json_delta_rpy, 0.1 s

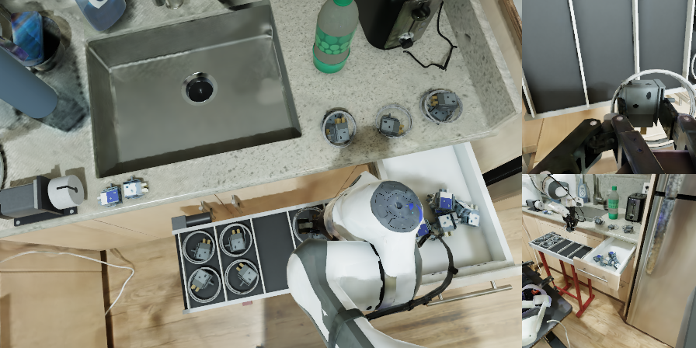R 535 98 33, 4 20 -98, -5 98 19, 36. Camera 444 181 850, 26 5 -97, -4 -100 -6

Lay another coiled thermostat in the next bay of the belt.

{"arm": {"position": {"x": -14.0, "y": 12.9, "z": -16.6}, "rotation": {"roll": -2.1, "pitch": 0.1, "yaw": 1.2}, "grip": 0.00}}
